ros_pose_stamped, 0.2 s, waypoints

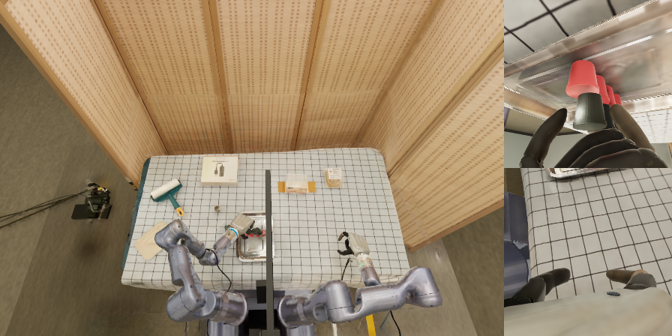R 277 -348 121, 13 63 -77, 98 -20 0, 42, tips -3 93 121, -16 127 141, -25 79 102, -36 78 79, -53 79 71. L 351 67 49, -27 -60 -76, 91 -42 0, 41, tips 35 90 118, 61 124 135, 54 76 86, 61 79 67, 72 81 52. Camera -83 13 1416, 50 3 -86, 3 -100 -2
right_pose: {position: {x: 0.2769, y: -0.3476, z: 0.1214}, orientation: {x: -0.729, y: -0.593, z: -0.264, w: 0.217}}
right_gripper: {position: 0.0418}
right_thumb: {thumb_x: -0.0029, thumb_y: 0.0928, thumb_z: 0.1208}
right_index: {index_x: -0.0156, index_y: 0.1274, index_z: 0.1415}
right_middle: {middle_x: -0.0255, middle_y: 0.0787, middle_z: 0.1024}
right_ring: {ring_x: -0.0362, ring_y: 0.0783, ring_z: 0.0786}
right_little: {little_x: -0.0527, little_y: 0.0786, little_z: 0.0711}
left_pose: {position: {x: 0.3511, y: 0.0667, z: 0.0492}, orientation: {x: 0.789, y: 0.506, z: -0.294, w: 0.189}}
left_gripper: {position: 0.0408}
left_thumb: {thumb_x: 0.0354, thumb_y: 0.0900, thumb_z: 0.1182}
left_index: {index_x: 0.0607, index_y: 0.1238, index_z: 0.1347}
left_middle: {middle_x: 0.0536, middle_y: 0.0764, middle_z: 0.0857}
left_ring: {ring_x: 0.0608, ring_y: 0.0792, ring_z: 0.0673}
left_little: {little_x: 0.0715, little_y: 0.0813, little_z: 0.0518}

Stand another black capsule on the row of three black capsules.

right_pose: {position: {x: 0.2768, y: -0.3479, z: 0.1213}, orientation: {x: -0.729, y: -0.593, z: -0.264, w: 0.216}}
right_gripper: {position: 0.0483}
right_thumb: {thumb_x: -0.0027, thumb_y: 0.0934, thumb_z: 0.1199}
right_index: {index_x: -0.0156, index_y: 0.1273, index_z: 0.1415}
right_middle: {middle_x: -0.0254, middle_y: 0.0787, middle_z: 0.1023}
left_pose: {position: {x: 0.3511, y: 0.0669, z: 0.0542}, orientation: {x: 0.788, y: 0.507, z: -0.294, w: 0.189}}
left_gripper: {position: 0.0481}
left_thumb: {thumb_x: 0.0352, thumb_y: 0.0903, thumb_z: 0.1178}
left_index: {index_x: 0.0607, index_y: 0.1232, index_z: 0.1346}
